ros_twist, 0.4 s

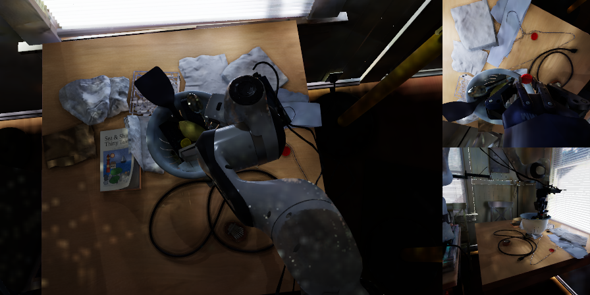R 622 -66 204, -1 -2 -100, -95 -32 1, 31. Camera 343 34 1265, 24 -4 -97, -16 -99 0

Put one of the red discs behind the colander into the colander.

twist: {linear: {x: 0.029, y: 0.113, z: 0.001}, angular: {x: 0.01, y: 0.00, z: 0.03}}
gripper: {position: 0.000}
